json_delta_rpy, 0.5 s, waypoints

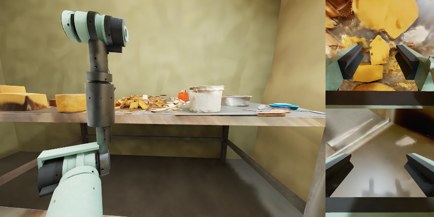R 743 -420 -652, 77 1 -64, -1 -100 -3, 75. L 271 670 14, -1 0 -100, -35 -94 0, 53. Base. Head 46 10. Camera 72 28 97, 69 70 -15, 71 -70 0

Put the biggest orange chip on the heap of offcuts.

{"right": {"position": {"x": 0.0, "y": 0.2, "z": 0.0}, "rotation": {"roll": 0.0, "pitch": 0.0, "yaw": -0.1}}, "left": {"position": {"x": 0.0, "y": 0.3, "z": 0.1}, "rotation": {"roll": 0.1, "pitch": 0.1, "yaw": 0.0}, "grip": 0.55}, "base": {"forward": -0.1, "left": 0.0, "turn_left": 0.0}}
